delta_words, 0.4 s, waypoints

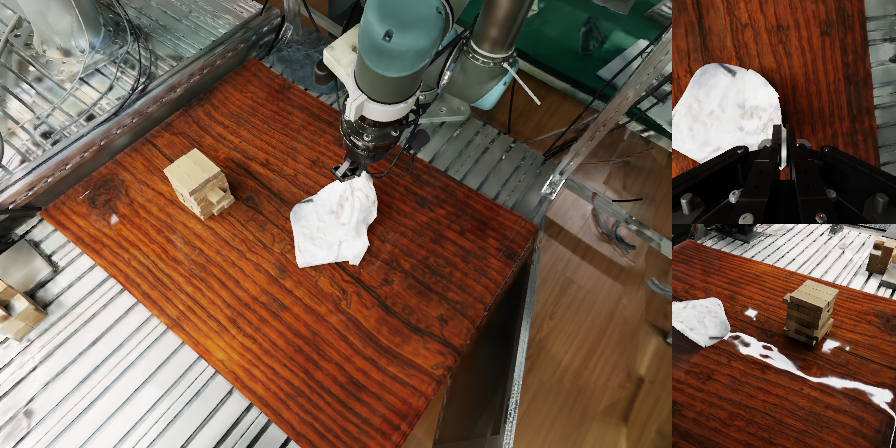R 63 608 461, -1 96 28, 72 -18 67, 7. Camera 749, 3 87 49, 100 -3 0

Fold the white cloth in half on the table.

R left 23 up 15 near 16 tipaway 4 cw 1 tipright 5 close 7
